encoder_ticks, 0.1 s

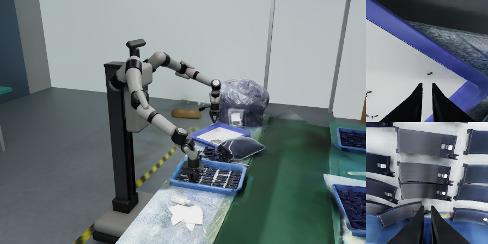R joints -42 42 -41 -49 -28 -16 -66, 489 -412 27, -2 2 -100, 99 10 -2, 8. L joints -36 63 -41 -90 -59 -62 -49, 403 323 76, 0 1 -100, -17 99 0, 11. Camera 906 -1720 836, -32 88 -34, 94 34 0
1567,2526,1587,1495,1728,1867,1302,8,1637,2762,1585,1025,1371,1338,1493,11

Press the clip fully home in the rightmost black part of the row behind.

1562,2537,1581,1489,1726,1843,1306,7,1633,2755,1587,1033,1375,1331,1488,12
